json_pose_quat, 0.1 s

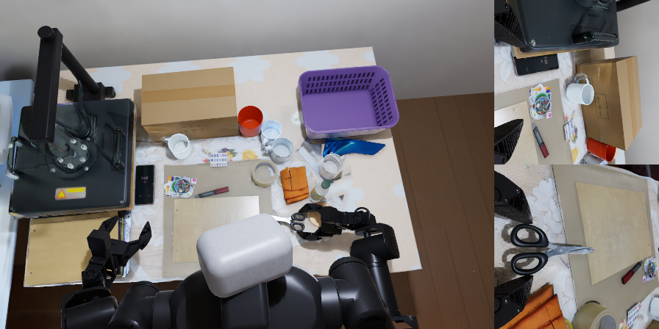R 229 -204 42, 15 69 -71, 97 -22 -1, 70. L 266 335 215, 78 -22 -59, -26 -97 1, 92. Camera 77 -13 1296, 29 -2 -96, -9 -100 -1
{"right": {"position": [0.229, -0.204, 0.042], "rotation": [0.240, -0.723, -0.575, -0.298], "gripper": 0.070}, "left": {"position": [0.266, 0.335, 0.215], "rotation": [0.064, 0.885, -0.115, 0.447], "gripper": 0.092}}

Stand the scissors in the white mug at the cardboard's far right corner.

{"right": {"position": [0.229, -0.205, 0.049], "rotation": [0.237, -0.722, -0.576, -0.300], "gripper": 0.029}}
